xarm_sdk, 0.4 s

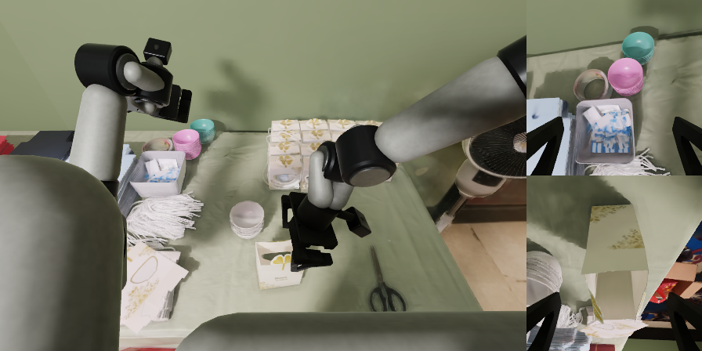R 321 5 129, -2 32 -95, -100 -10 -1, 88. L 593 284 264, 74 13 -66, -2 -98 -21, 90. Base. Camera 65 59 566, 71 0 -70, 0 -100 0
right.set_servo_cartesian([321.2, 4.8, 129.2, -179.5, 18.4, -84.2])
right.set_gripper_position(834)
left.set_servo_cartesian([592.7, 283.7, 264.3, -162.1, -46.4, -14.4])
left.set_gripper_position(845)
base.move(0.0, 0.0, 0.0)

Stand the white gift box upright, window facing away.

right.set_servo_cartesian([326.0, -1.9, 176.1, -178.7, 18.3, -89.8])
right.set_gripper_position(849)
left.set_servo_cartesian([592.7, 283.7, 264.4, -162.2, -46.5, -14.4])
base.move(-0.2, 0.0, 0.0)
